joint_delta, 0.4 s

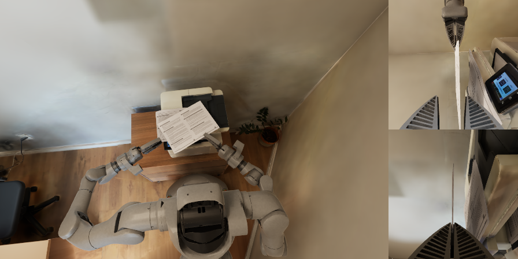R joints -91 -10 16 -119 96 -50 15, 391 -77 383, 74 67 0, 0 0 -100, 1. L joints 78 66 1 -90 69 -50 52, 377 189 397, 46 -89 0, 2 0 -100, 42. Camera -5 8 1465, 38 -2 -93, -10 -100 -2

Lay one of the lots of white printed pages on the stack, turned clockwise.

R409649380411353651484499 L709448326451501530506502
